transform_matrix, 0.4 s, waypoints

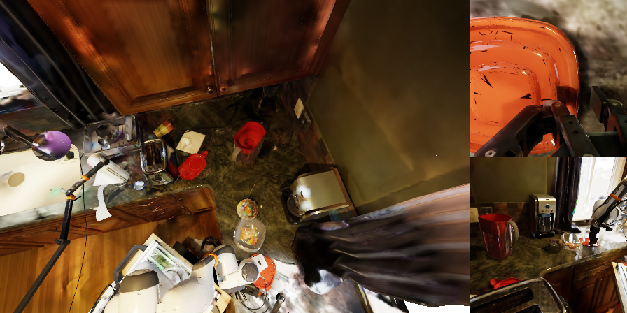R 279 -276 16, 3 1 -100, -27 96 0, 30. Camera 291 -193 1324, 34 23 -91, 57 -82 0
matrix: -0.962 -0.270 0.029 0.279 -0.270 0.963 0.006 -0.276 -0.030 -0.002 -1.000 0.016; gripper: 0.030

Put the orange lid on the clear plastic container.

matrix: -0.962 -0.269 0.031 0.279 -0.269 0.963 0.007 -0.276 -0.032 -0.002 -0.999 0.016; gripper: 0.027
